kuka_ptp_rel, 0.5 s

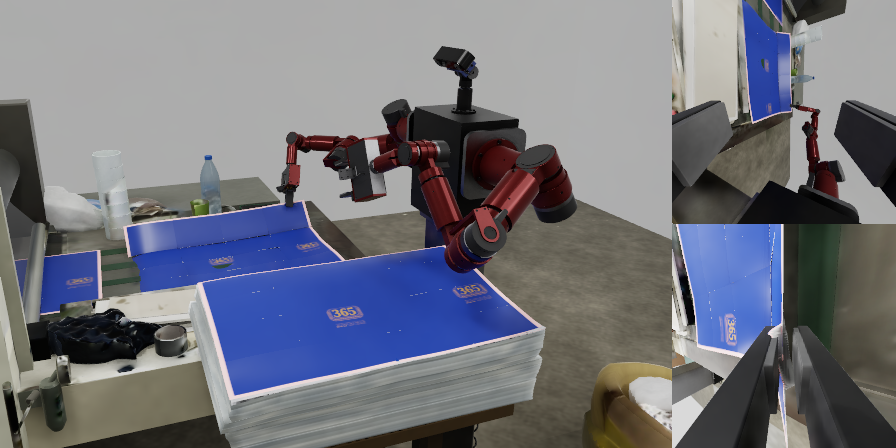R joints 152 -36 91 12 -131 100 -48, 334 -733 108, 22 47 -85, 0 -88 -48, 9. L joints -150 -67 -54 123 104 74 -90, 403 79 439, 25 -87 -43, 0 -44 90, 78. Camera 982 1618 911, -32 -88 -34, -94 34 0

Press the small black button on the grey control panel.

R: PTP_REL {A1 2.13, A2 3.62, A3 -1.92, A4 10.78, A5 0.77, A6 8.01, A7 5.87}
R: GRIP(78.0)
L: GRIP(77.6)
